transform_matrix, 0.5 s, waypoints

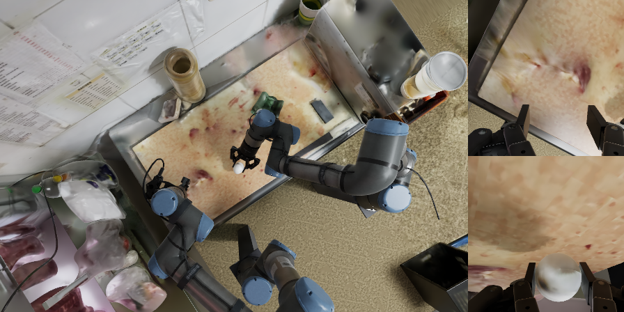R 444 120 65, -34 61 -72, -87 -49 0, 45. L 479 360 272, 1 0 -100, 51 -86 0, 59. Camera 448 141 1447, 4 -2 -100, -55 -84 0
right matrix: 0.355 -0.869 -0.344 0.444 -0.622 -0.494 0.608 0.120 -0.698 -0.002 -0.716 0.065; gripper: 0.045
left matrix: 0.859 0.511 0.006 0.479 0.511 -0.859 0.001 0.360 0.005 0.002 -1.000 0.272; gripper: 0.059

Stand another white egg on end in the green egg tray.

right matrix: 0.395 -0.854 -0.340 0.446 -0.644 -0.521 0.560 0.111 -0.655 -0.002 -0.756 0.091; gripper: 0.044
left matrix: 0.858 0.513 0.006 0.479 0.513 -0.858 0.002 0.361 0.006 0.001 -1.000 0.272; gripper: 0.058
